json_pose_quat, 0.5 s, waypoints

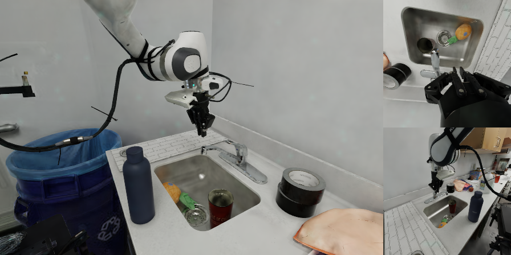R 661 104 167, 14 -1 -99, 11 99 1, 17. Camera 173 -342 447, 65 67 -36, 71 -70 -1
{"arm": {"position": [0.661, 0.104, 0.167], "rotation": [0.071, 0.057, 0.996, 0.001], "gripper": 0.017}}

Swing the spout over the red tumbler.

{"arm": {"position": [0.633, 0.070, 0.132], "rotation": [0.074, 0.089, 0.993, -0.009], "gripper": 0.018}}
